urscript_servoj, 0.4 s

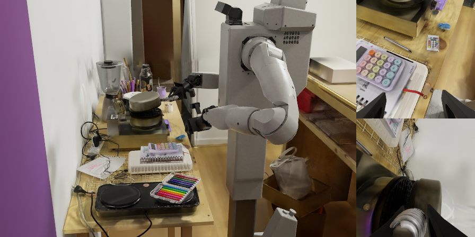R joints 45 -33 -27 132 43 35 26, 369 -296 265, 70 63 -33, 27 19 94, 26. L joints 23 73 -70 -142 46 23 -5, 291 62 219, 34 -74 -58, -91 -42 0, 65. Camera 516 1806 912, -8 -94 -34, -100 9 0
servoj([0.7778, -0.5790, -0.4789, 2.3043, 0.7442, 0.6156, 0.4487]) # right
rq_move(180) # right
servoj([0.4066, 1.2801, -1.2141, -2.4748, 0.8070, 0.4075, -0.0821]) # left
rq_move(71) # left

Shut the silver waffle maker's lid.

servoj([0.7762, -0.5080, -0.4537, 2.2775, 1.0618, 0.7156, 0.2411]) # right
rq_move(182) # right
servoj([0.4082, 1.2738, -1.2134, -2.4791, 0.8103, 0.4197, -0.0890]) # left
rq_move(67) # left
